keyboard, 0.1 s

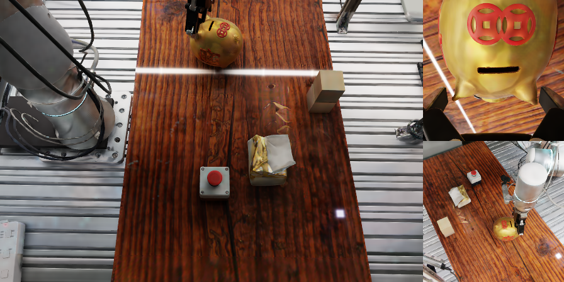R -29 700 644, 0 100 1, -37 1 -93, 93. Camera 803, 0 92 38, 100 0 0

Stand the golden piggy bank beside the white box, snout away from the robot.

> x3
